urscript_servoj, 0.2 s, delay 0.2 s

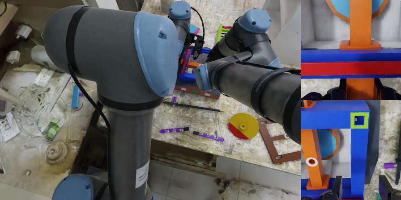R joints -61 -117 -112 -31 107 124, 543 -19 162, 0 34 -94, -100 7 2, 44. L joints -93 -129 -98 -42 90 92, 627 100 82, 0 0 -100, -100 9 0, 29. Camera 91 7 885, 36 21 -91, 23 -96 -13
servoj([-1.0678, -2.0390, -1.9591, -0.5384, 1.8662, 2.1671]) # right
rq_move(127) # right
servoj([-1.6167, -2.2591, -1.7152, -0.7311, 1.5712, 1.5982]) # left
rq_move(170) # left

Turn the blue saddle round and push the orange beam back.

rq_move(128) # right
servoj([-1.6084, -2.2572, -1.7189, -0.7299, 1.5719, 1.6045]) # left
rq_move(255) # left
